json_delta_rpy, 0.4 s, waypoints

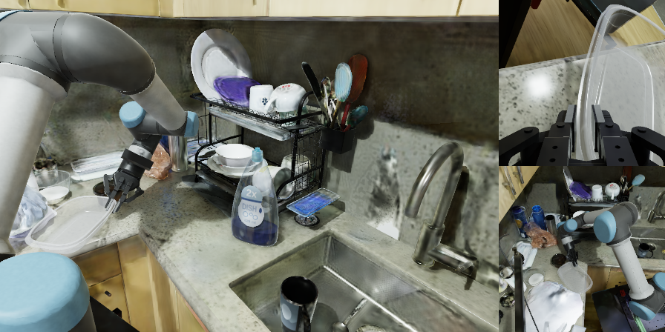R 253 459 47, -69 -33 -64, -71 48 51, 13. Camera -8 -398 552, 63 66 -41, 73 -68 3

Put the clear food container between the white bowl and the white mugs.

{"arm": {"position": {"x": 3.0, "y": -9.6, "z": 83.9}, "rotation": {"roll": 0.6, "pitch": -2.9, "yaw": 3.9}, "grip": 0.00}}
